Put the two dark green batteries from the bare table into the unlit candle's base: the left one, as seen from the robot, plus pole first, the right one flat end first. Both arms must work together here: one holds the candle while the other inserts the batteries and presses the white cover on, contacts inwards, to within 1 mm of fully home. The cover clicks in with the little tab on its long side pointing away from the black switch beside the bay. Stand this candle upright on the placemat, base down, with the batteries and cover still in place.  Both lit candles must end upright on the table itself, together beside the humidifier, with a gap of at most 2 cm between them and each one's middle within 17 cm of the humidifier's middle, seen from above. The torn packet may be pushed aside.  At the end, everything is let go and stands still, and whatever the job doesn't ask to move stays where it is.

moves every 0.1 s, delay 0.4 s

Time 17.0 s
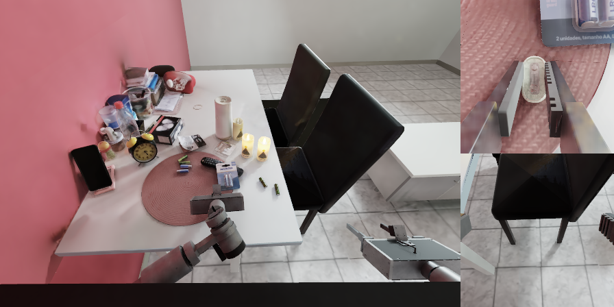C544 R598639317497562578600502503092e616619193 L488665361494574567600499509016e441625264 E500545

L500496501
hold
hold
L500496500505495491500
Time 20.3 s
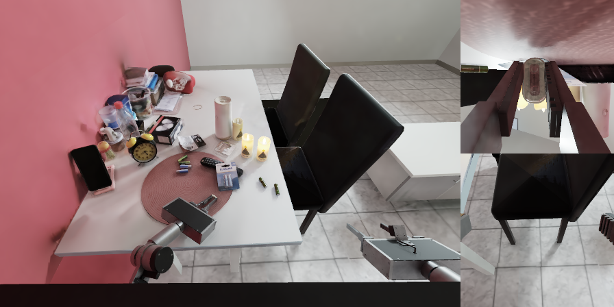C545 R598639317497562578600502503092e616619193 L484663356549541577416499554015e439630225 E500545

L500499500500500500517
hold
hold
hold
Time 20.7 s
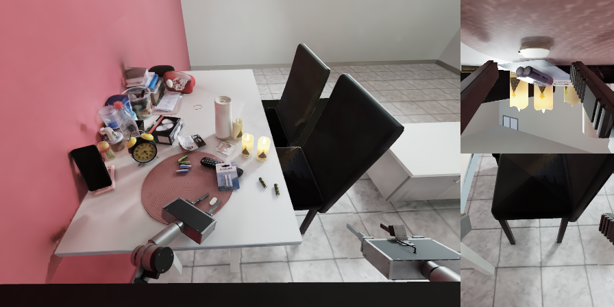C545 R598639317497562578600502503092e616619193 L484664356549541577416499554051e439630225 E500545

hold
L498493496503502503500
L496485493505503506500
L492479491507505512500
L489475490509508517500
L484478494513511529500
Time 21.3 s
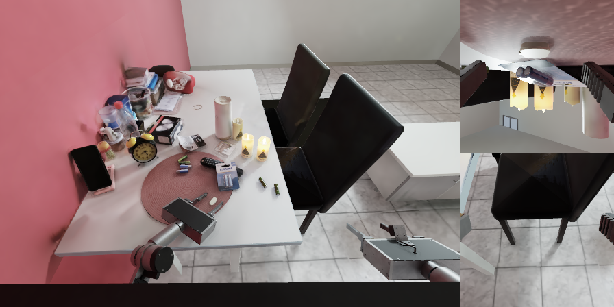C545 R598639317497562578600502503092e616619193 L484663355549541577416498554068e438630224 E500545

L480481498516513539500
L477482503517513543500
L476483506517513543500e487505511
L477482512511513543500e494505532
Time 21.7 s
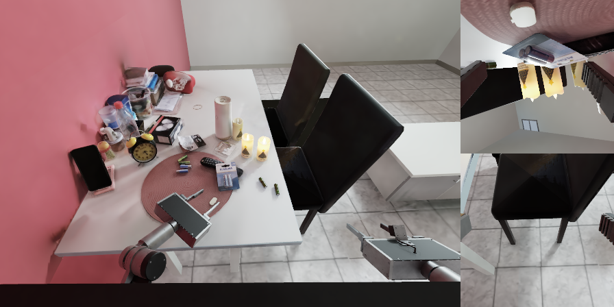C545 R598639317497562578600502503092e616619193 L482656352548541577422480559068e436630222 E500545

L477481518504512544500
L477476527498511545500
L478475532494510546500
L481473534492509545500
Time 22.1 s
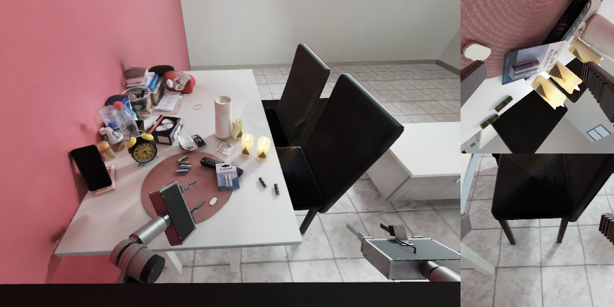C545 R598639318497562578600502503092e616619193 L471648353534550580472425559068e430633228 E500545

L484474533490507545500
L489476530486505544500
L493478528483503543500
L496480522486502534500
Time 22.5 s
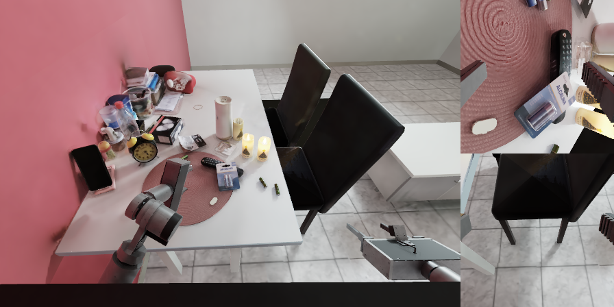C544 R598639317497562578600502503092e616619193 L461640364506569572535431563068e432629259 E500545

L498483517489502526500
L499491509494501514500
L501495503499500503500
hold
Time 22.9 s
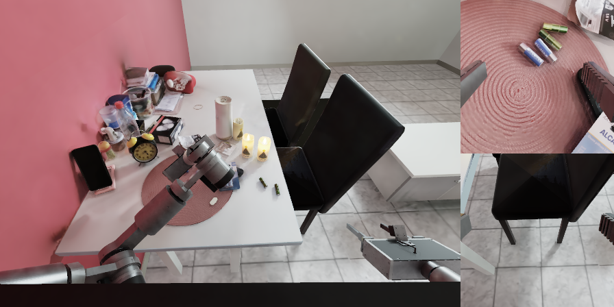C544 R598639317497562578600502503092e616619193 L457632376463574557570481569068e443609287 E500545

hold
hold
B505499496
B510498492
